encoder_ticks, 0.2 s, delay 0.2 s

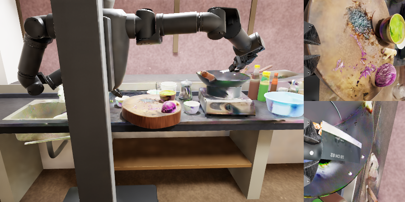R joints 99 -77 -73 -59 -76 -6 39, 362 -810 284, 82 -8 -57, 4 -98 20, 34. L joints -12 28 -46 -135 -18 63 -62, 277 -68 145, 0 -70 -71, -100 0 0, 17. Camera -950 -219 518, 95 -3 -32, -4 -100 0
3173,1172,1213,1373,1179,1976,2496,34,1907,2365,1523,507,1848,2761,1340,17

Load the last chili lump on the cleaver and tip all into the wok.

3150,1352,1182,1040,1087,2012,2362,0,1907,2365,1523,507,1848,2761,1340,18
